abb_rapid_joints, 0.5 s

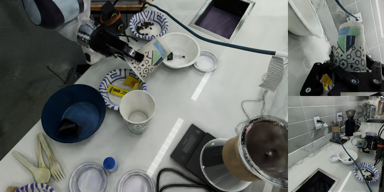R joints -20 31 26 -125 118 115 -52, 632 246 106, 54 84 -1, 33 -20 92, 79. Camera 959 240 540, -46 1 -89, 1 100 0
MoveAbsJ [-20.4,31.5,25.6,-124.8,118.0,115.5,-51.8], vmax, fine, tool0;
g_MoveTo 79.3;

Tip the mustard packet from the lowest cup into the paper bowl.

MoveAbsJ [-19.6,28.4,25.9,-127.2,119.9,116.8,-70.5], vmax, fine, tool0;
g_MoveTo 80.1;
